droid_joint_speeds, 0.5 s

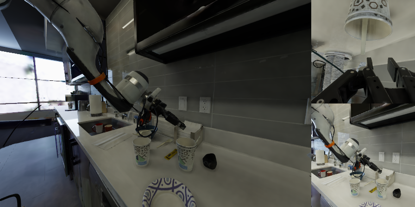R joints -4 2 2 -129 -79 135 112, 604 -150 189, 40 -71 -58, 84 54 -8, 30. Camera 186 -359 340, 74 67 -10, 67 -74 0

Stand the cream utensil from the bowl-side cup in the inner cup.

[0.04, 0.13, 0.07, 0.31, 0.83, -0.19, -1.05, 0.66]
